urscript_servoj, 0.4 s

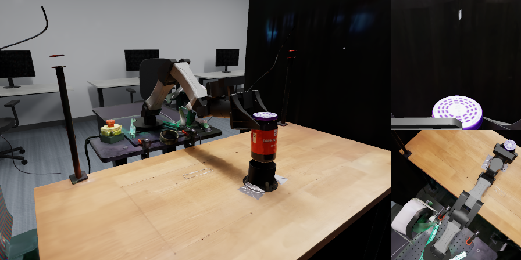R joints 8 136 97 49 0 0, 678 98 192, 97 14 19, 15 -99 0, 67. Camera 1139 -394 400, -82 47 -33, 50 86 0
servoj([0.1424, 2.3651, 1.7001, 0.8594, -0.0037, 0.0027])
rq_move(23)

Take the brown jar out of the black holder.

servoj([-0.0141, 2.3330, 1.6599, 0.8314, 0.0005, -0.0048])
rq_move(161)
